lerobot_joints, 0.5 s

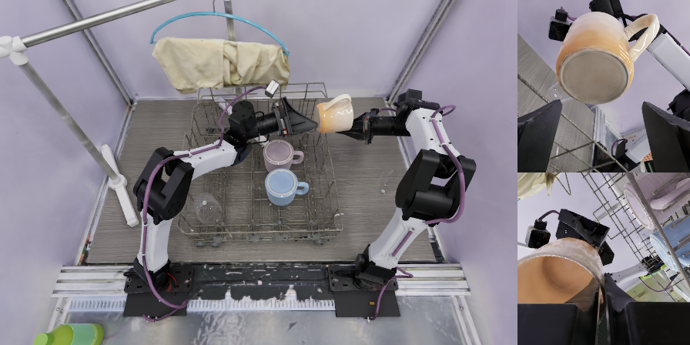R joints -16 108 92 -62 -68 42, 388 -244 239, 33 87 -36, -57 -12 -81, 6. L joints -37 121 85 47 39 -64, 379 -145 270, 23 -96 14, -55 -1 84, 88. Camera -112 -6 856, 50 1 -87, -1 -100 -1
{"right_j1.pos": -16.4, "right_j2.pos": 108.4, "right_j3.pos": 91.7, "right_j4.pos": -61.6, "right_j5.pos": -68.4, "right_j6.pos": 41.7, "right_grip.pos": 7, "left_j1.pos": -37.5, "left_j2.pos": 120.6, "left_j3.pos": 84.6, "left_j4.pos": 46.6, "left_j5.pos": 39.3, "left_j6.pos": -64.3, "left_grip.pos": 100}

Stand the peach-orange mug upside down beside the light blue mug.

{"right_j1.pos": -16.4, "right_j2.pos": 108.1, "right_j3.pos": 91.7, "right_j4.pos": -61.2, "right_j5.pos": -67.9, "right_j6.pos": 41.7, "right_grip.pos": 0, "left_j1.pos": -39.2, "left_j2.pos": 128.2, "left_j3.pos": 97.9, "left_j4.pos": 39.4, "left_j5.pos": 37.6, "left_j6.pos": -64.5, "left_grip.pos": 100}
